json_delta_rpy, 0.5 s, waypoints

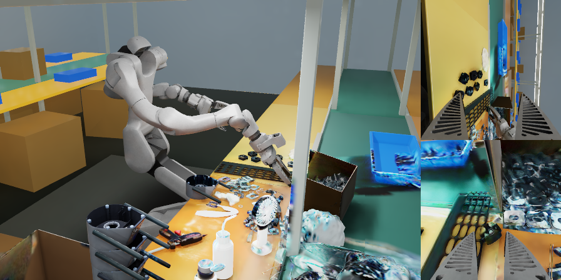R 725 -17 39, 59 18 -79, 16 -98 -11, 62. L 362 263 192, 93 1 -38, 38 -1 93, 119. Camera 955 -1670 813, -32 88 -34, 94 34 0

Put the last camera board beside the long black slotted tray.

{"right": {"position": {"x": 17.2, "y": 3.8, "z": -16.4}, "rotation": {"roll": 0.3, "pitch": -0.4, "yaw": -0.2}, "grip": 0.34}}
